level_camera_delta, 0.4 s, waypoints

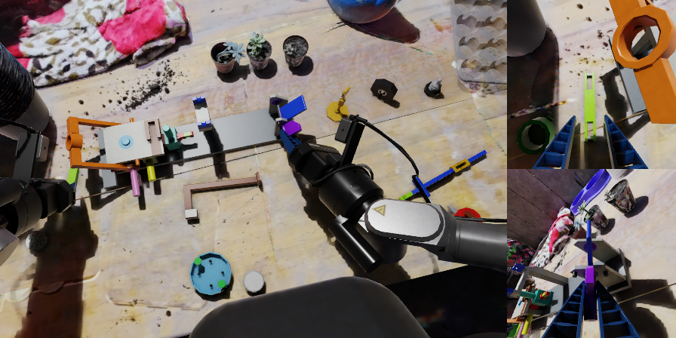R 66 778 324, -53 36 77, 70 70 15, 14. L -374 795 223, 2 87 50, 100 0 -4, 37. Camera 841, 0 95 31, 100 0 0

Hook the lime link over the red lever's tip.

R499500504500500500486 L500500500500500500501
